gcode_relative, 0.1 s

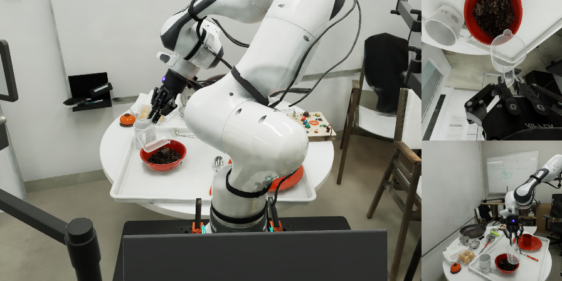R 486 225 223, -26 55 -80, -90 -44 -2, 22. Camera -620 81 833, 85 -3 -53, -4 -100 0

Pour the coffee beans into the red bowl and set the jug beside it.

G91 G1 X-9.1 Y0.4 Z-2.5 A-6.1 B-2.9 C0.2 S0.4
